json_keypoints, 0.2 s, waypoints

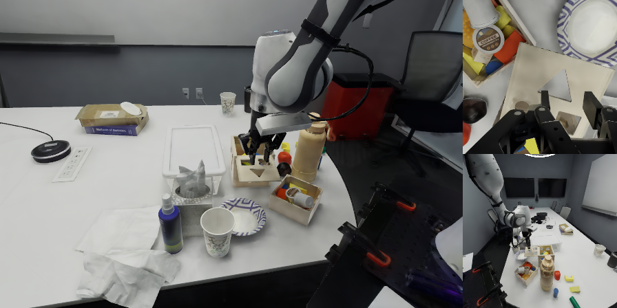R 505 28 184, 2 -2 -100, 45 89 -1, 41. Camera 160 535 605, 56 -62 -56, -72 -69 4
{"arm": {"points": [503.0, 30.0, 303.5, 491.1, 0.6, 183.8, 518.7, 55.1, 183.3]}}

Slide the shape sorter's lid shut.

{"arm": {"points": [453.3, 71.7, 289.6, 436.1, 46.9, 169.5, 472.4, 95.7, 169.6]}}
